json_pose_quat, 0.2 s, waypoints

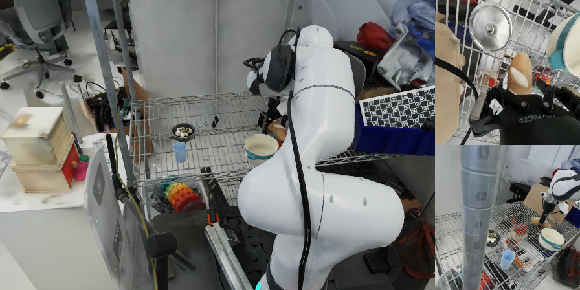R 721 -142 20, -2 2 -100, -41 91 2, 88. Camera -336 197 858, 76 -8 -64, -10 -99 0
{"arm": {"position": [0.721, -0.142, 0.020], "rotation": [0.007, 0.207, -0.978, -0.011], "gripper": 0.088}}

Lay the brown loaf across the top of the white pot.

{"arm": {"position": [0.727, -0.144, 0.021], "rotation": [0.001, 0.195, -0.981, 0.000], "gripper": 0.048}}
